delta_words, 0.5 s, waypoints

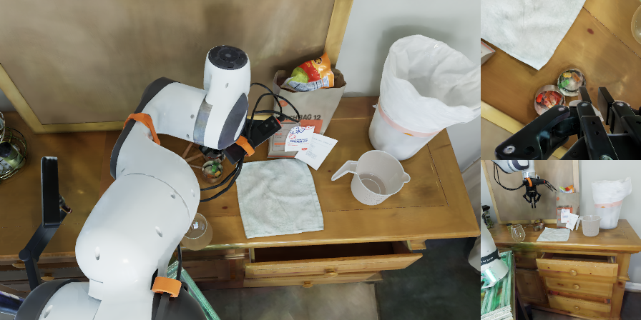R -40 882 470, -7 100 -2, -75 -7 -65, 15. Camera 1871, 0 89 45, 100 0 0

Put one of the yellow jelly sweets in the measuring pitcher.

R left 25 down 136 away 36 tipaway 3 ccw 33 tipleft 3 open 11
